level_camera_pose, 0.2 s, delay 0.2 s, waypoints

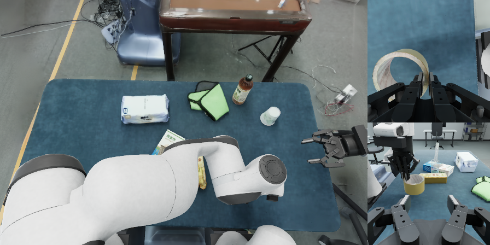R 454 708 179, -94 34 -7, -7 1 100, 61. L 217 793 60, 3 100 -5, -21 -4 -98, 9. Camera 918, 0 92 38, 100 0 0
R613677295406534493493501600061 L554698265503600495479496402009

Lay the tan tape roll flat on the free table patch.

R615676296406534493493501600061 L566703267500600501474501403000
